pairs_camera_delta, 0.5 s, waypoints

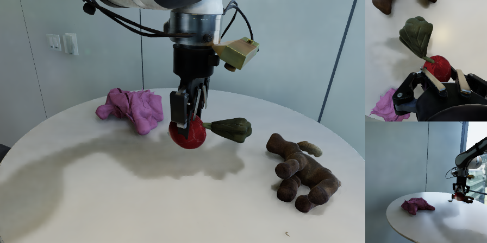R 14 13 514, -4 90 44, -40 39 -83, 61. Camera 352, 3 -90 -44

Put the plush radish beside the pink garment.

position x=+4 y=-5 z=+1 rotation rx=-0.7 ry=+1.4 rz=-0.2 grip=-40
